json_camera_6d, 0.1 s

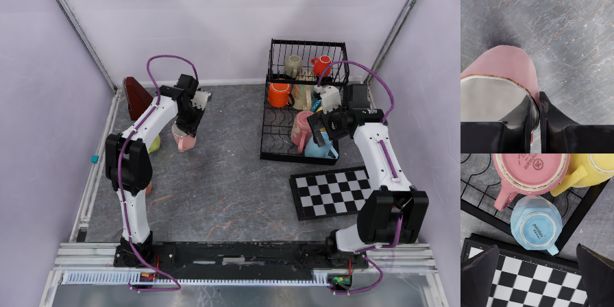R 317 -67 917, -14 -8 99, 89 -44 10, 87. L -138 -75 1031, 19 24 95, 89 37 -27, 7. Camera 965, -5 -49 -87
{"right": {"position": [0.317, -0.067, 0.917], "rotation": [-0.423, -0.897, -0.132, 0.895, -0.436, 0.098], "gripper": 0.087}, "left": {"position": [-0.138, -0.075, 1.031], "rotation": [0.418, -0.897, 0.141, 0.889, 0.373, -0.266], "gripper": 0.007}}

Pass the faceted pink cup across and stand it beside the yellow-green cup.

{"right": {"position": [0.317, -0.067, 0.918], "rotation": [-0.423, -0.897, -0.131, 0.894, -0.436, 0.101], "gripper": 0.087}, "left": {"position": [-0.137, -0.074, 1.034], "rotation": [0.416, -0.898, 0.146, 0.891, 0.369, -0.265], "gripper": 0.000}}
